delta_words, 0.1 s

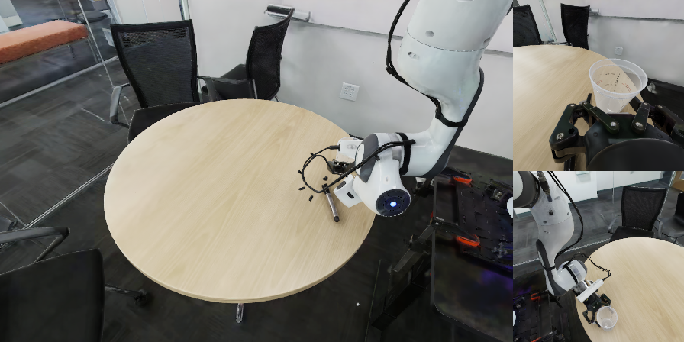R 308 589 638, 5 47 88, 100 0 -6, 86. Camera 636, 1 70 71, 100 -1 0

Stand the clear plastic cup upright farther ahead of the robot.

R left 3 down 12 away 9 tipaway 0 close 4
